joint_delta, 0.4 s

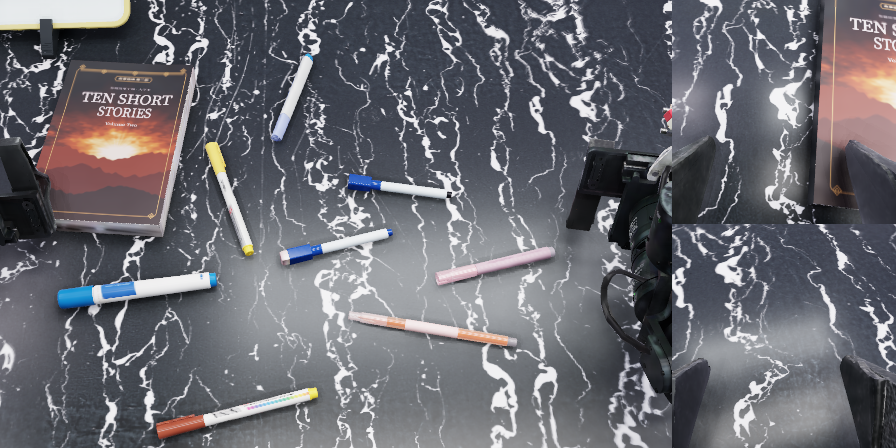R joints 8 94 9 72 20 2, 345 -313 54, 96 -21 -20, -20 -98 6, 88. L joints 4 91 14 58 5 -3, 357 316 44, 96 0 -29, 2 -100 8, 88. Camera -117 -2 701, 54 -2 -84, -2 -100 1

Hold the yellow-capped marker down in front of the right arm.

R610448531394600528495 L509384530349529513500
